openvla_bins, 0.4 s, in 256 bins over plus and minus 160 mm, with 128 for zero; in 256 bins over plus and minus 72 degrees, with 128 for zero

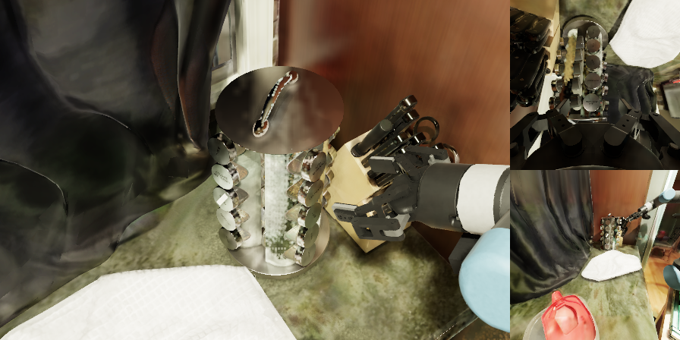R 132 22 720, -67 -6 74, -60 63 -49, 85. Camera 890, -1 -62 -78

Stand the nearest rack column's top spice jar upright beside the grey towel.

125 126 130 128 127 128 198
